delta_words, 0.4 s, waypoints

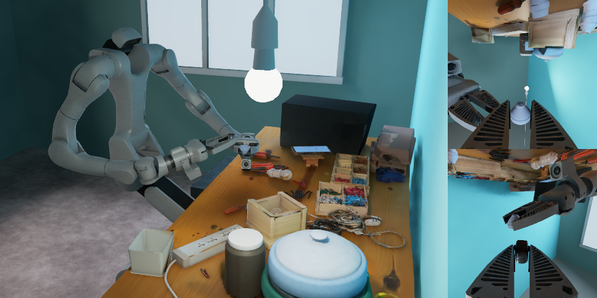R 26 576 1686, 89 -23 39, -41 -5 91, 29. L 79 624 1691, -10 -25 -96, 99 1 -10, 41. Camera 828, 0 34 94, 100 0 0

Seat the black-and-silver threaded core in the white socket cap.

R right 47 up 2 away 15 tipnear 2 cw 1 tipright 2 close 10 L up 4 away 6 cw 3 tipright 1 close 15
